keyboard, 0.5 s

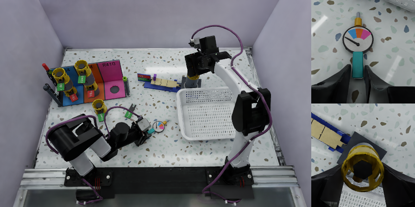R 191 819 637, -23 79 57, 93 1 36, 56. L -34 948 370, 77 38 51, 56 -1 -83, 26. Camera 967, 0 87 49, 100 0 0

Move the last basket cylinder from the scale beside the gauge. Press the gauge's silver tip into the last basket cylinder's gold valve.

R> a10 r63 s9 e5 x14 L> a1 f1 s2 x26
